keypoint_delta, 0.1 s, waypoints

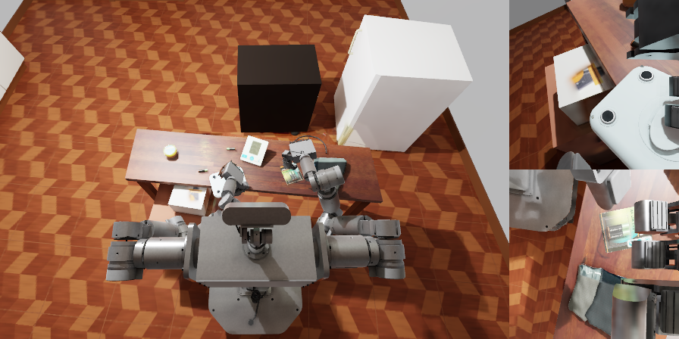R 189 1052 576, 0 97 -26, -46 -23 -86, 15, tips -60 -78 126, -61 -97 121, -37 -114 121, -6 -90 64. L -143 1180 526, -53 76 -37, -24 29 93, 91, tips -59 64 140, -79 165 130, -58 193 128, -11 105 32. Camera 1247, 0 89 46, 100 0 0

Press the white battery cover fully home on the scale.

R500500500503501504498499497t499499499i500501499m500501499r500500500 L499502500501503504503501496t500500500i501499500m501499500
